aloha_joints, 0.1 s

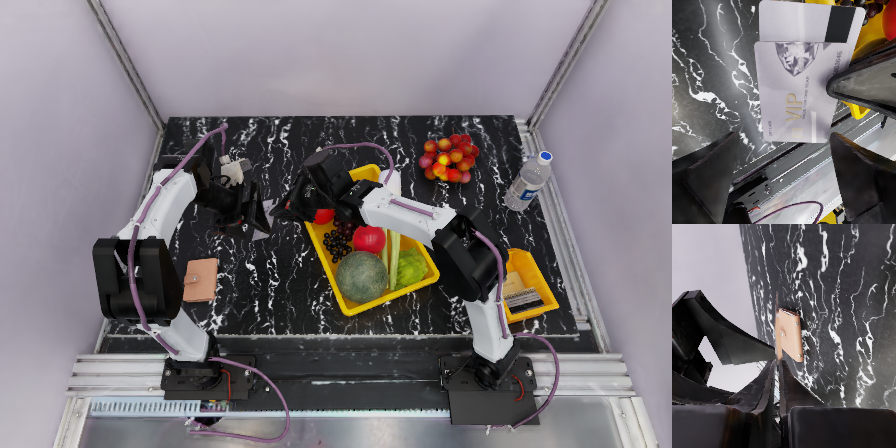R joints 47 118 90 -8 -17 70, 333 163 157, 33 76 -55, -7 -56 -82, 2. L joints -1 94 75 -62 33 1, 290 213 145, 13 -54 -83, -11 -84 53, 74. Camera -172 14 963, 50 1 -86, 0 -100 -1
[-0.020, 1.642, 1.308, -1.077, 0.569, 0.018, 0.84, 0.814, 2.065, 1.578, -0.133, -0.288, 1.213, 0.02]

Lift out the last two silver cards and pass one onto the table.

[-0.001, 1.643, 1.343, -1.128, 0.614, 0.051, 0.86, 0.814, 2.062, 1.569, -0.128, -0.269, 1.210, 0.00]
